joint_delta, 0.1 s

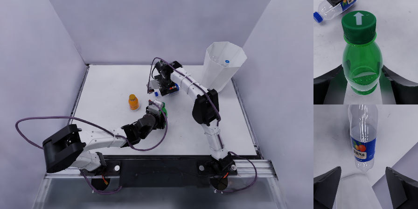R joints 32 136 130 -67 8 -80, 473 -73 120, 32 4 -95, 88 36 32, 79. L joints -62 82 36 26 -26 -21, 248 -16 139, 79 -52 -32, -49 -85 18, 50. Camera -111 10 854, 51 0 -86, 0 -100 0

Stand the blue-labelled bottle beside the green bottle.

R496583554513499495501 L500500500500500500458
